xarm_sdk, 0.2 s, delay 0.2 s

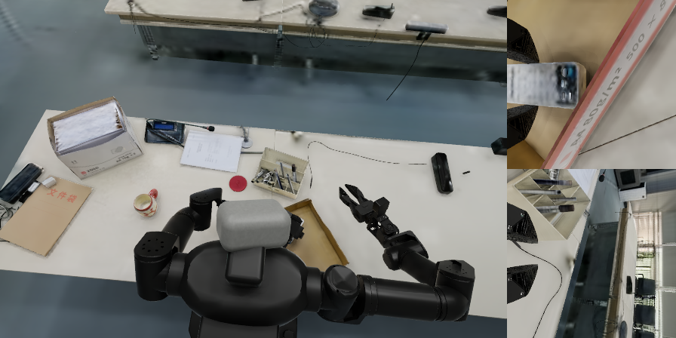R 452 -368 200, 82 48 -31, 50 -87 0, 25. L 296 -180 30, 24 -13 -96, 47 88 -1, 48. Camera -86 -15 1304, 47 3 -88, 10 -99 2
right.set_servo_cartesian([451.7, -368.0, 200.1, -179.6, -72.1, 29.7])
right.set_gripper_position(232)
left.set_servo_cartesian([296.4, -180.0, 29.7, -179.5, 15.9, 152.2])
left.set_gripper_position(441)

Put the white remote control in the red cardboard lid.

right.set_servo_cartesian([451.6, -368.0, 200.2, -179.6, -72.1, 29.7])
right.set_gripper_position(234)
left.set_servo_cartesian([295.9, -179.3, 24.8, -179.5, 15.8, 152.2])
left.set_gripper_position(254)
